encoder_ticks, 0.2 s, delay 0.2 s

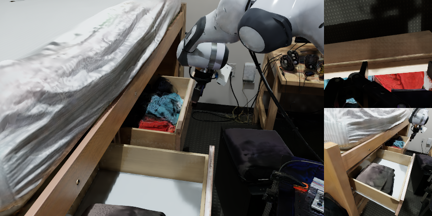R joints -6 53 -37 -95 52 141 -73, 554 -441 807, 14 -7 -99, -2 100 -7, 87. Camera 276 618 1414, 33 -79 -51, -92 -39 0
1976,2651,1629,967,2640,3649,1214,87

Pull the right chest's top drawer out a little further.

1960,2743,1654,1131,2602,3593,1215,87
